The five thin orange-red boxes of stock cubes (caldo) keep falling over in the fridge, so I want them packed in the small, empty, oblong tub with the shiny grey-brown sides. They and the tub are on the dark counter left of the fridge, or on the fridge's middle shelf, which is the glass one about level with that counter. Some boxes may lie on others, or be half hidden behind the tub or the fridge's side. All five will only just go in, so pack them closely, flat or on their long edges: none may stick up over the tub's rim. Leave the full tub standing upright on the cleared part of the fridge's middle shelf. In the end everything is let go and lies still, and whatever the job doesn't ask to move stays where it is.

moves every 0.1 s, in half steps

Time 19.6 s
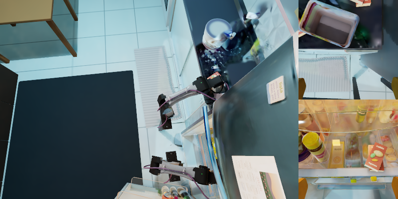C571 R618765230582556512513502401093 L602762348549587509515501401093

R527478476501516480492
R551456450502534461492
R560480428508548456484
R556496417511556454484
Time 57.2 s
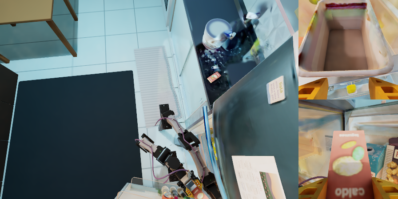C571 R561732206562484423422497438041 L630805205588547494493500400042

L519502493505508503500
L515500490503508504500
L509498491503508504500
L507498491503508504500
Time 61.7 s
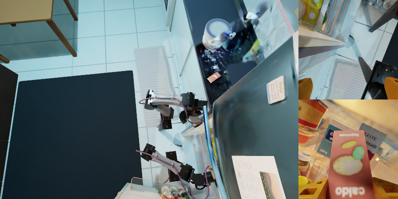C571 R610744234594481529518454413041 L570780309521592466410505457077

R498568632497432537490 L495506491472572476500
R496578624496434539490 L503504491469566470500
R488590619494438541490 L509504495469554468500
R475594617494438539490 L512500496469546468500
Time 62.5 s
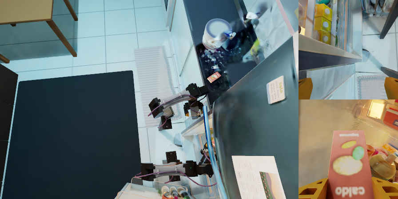C571 R602770271555510583580468450041 L579782318528580447404524486077

R402628559491450534490 L503500493492506485500
R398604546494454517490 L502500488492506489500
R406576551498450502490 L497500482489504494500
R415556563499444494490 L495500481489504496500
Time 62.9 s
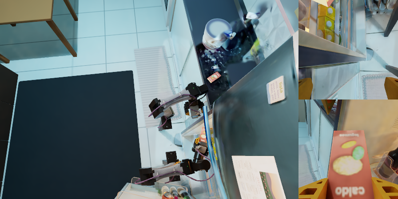C571 R590784279537517591591474468041 L580782319530580448405527487077

R425544580498436500490 L493500481489504496500
R438542586497436509490 L493500481487502496500
R447538579496444511490 L495500483489502496500
R454528568495454509490 L496496486493500497500
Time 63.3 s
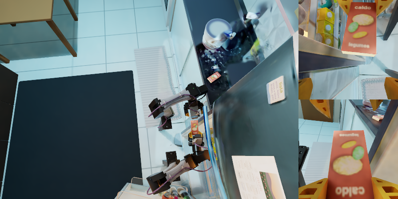C571 R580794292504522597598482500041 L580783317529578445405527487077

R464518546495470509490 L497494492
R472512530494480511490 L497496496
R486502516497490507490
R493496509499494504490
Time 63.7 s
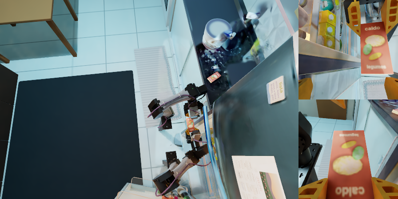C571 R575800298489526596599490514041 L579782316531577444405529487077

R497492505
R497490505
R497490505
R498490502
R498492502
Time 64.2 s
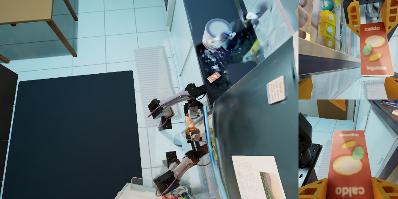C571 R575799298489526596598489514041 L579782316531577444405529487077

R498496500
R496502499
R494504499
R494504499
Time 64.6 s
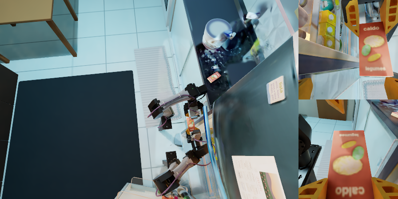C571 R575798299489526596598488514041 L579782316531577444405529487077

R494504499
R496502499
R496502499
hold
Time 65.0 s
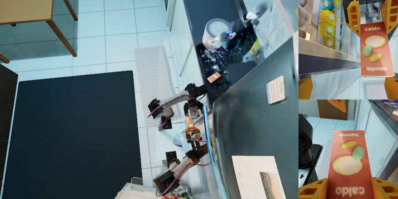C571 R575799299488526596598490515041 L579782316531577444405528487077

hold
hold
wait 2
L488510488500504500500
L476520475498506502500
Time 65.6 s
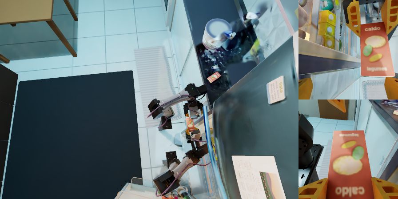C571 R574799298488526596598490515041 L578783316530577443405528487077

L469534468497508505500
L473540470497510505500
L489544479497506505500
L500542486497504505500
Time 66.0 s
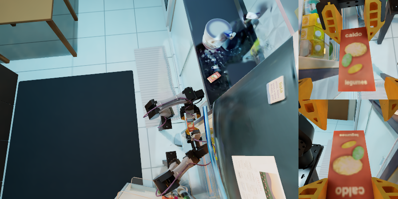C571 R574799298488526596598490515041 L573789311524577441403523490077

L509538495496500503500
L516532498496498503500
L514526500495496505500
L512522500493496509500
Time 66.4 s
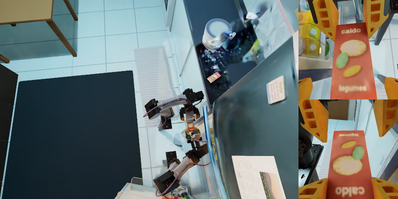C571 R574799298488526596598490515041 L573794311523577440403520488077

L501520496490496516500
L493518493489496520500
L493512493490496516500
L495506493491498509500
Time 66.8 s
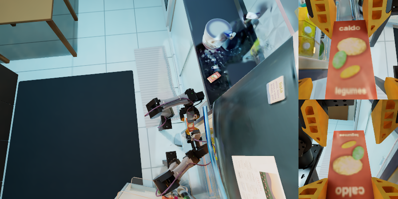C571 R574799298488526596598490515041 L573796311519577439402513486077

L495502493493500507500
L495502493493500505500
L495502493493500505500
L495502493493500505500
L495500493493500505500
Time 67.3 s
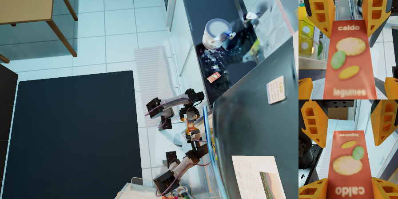C571 R574799298488526596598490515041 L573797310518576438402511486077

L497498494494500503500
L495498495
L495498497
L498498498
